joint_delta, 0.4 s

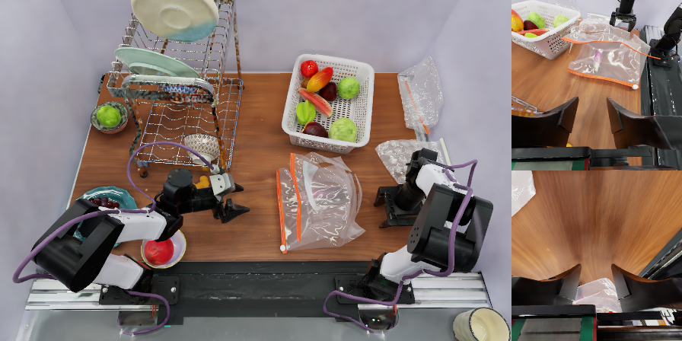R joints -23 86 44 -48 2 65, 206 -362 23, -1 -3 -100, -100 -3 1, 64. L joints -32 80 17 46 40 12, 224 40 97, 28 -93 -23, -96 -29 -1, 58. Camera -171 13 954, 49 -1 -87, 0 -100 1

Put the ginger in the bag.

R500506500504500502499 L652319452253572598508
